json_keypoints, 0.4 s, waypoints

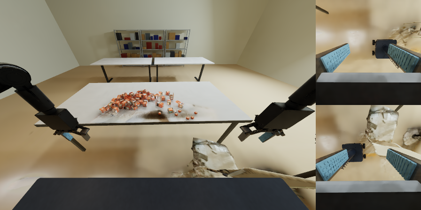R 328 -430 382, 0 2 -100, -4 -100 -2, 84. L 364 427 328, 0 -1 -100, -2 -100 1, 84. Base. Camera 108 1 772, 78 0 -63, 0 -100 0
{"right": {"points": [328.1, -433.0, 502.0, 329.4, -377.9, 383.3, 325.7, -482.2, 380.8]}, "left": {"points": [364.2, 427.6, 447.7, 363.1, 374.3, 328.1, 365.1, 478.7, 327.2]}, "base": [0.0, 0.0, 0.000]}

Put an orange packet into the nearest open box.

{"right": {"points": [328.1, -432.8, 502.0, 329.4, -377.9, 383.2, 325.7, -482.2, 380.9]}, "left": {"points": [364.4, 427.5, 447.6, 363.3, 374.2, 328.1, 365.3, 478.6, 327.1]}, "base": [19.8, -0.1, 0.001]}
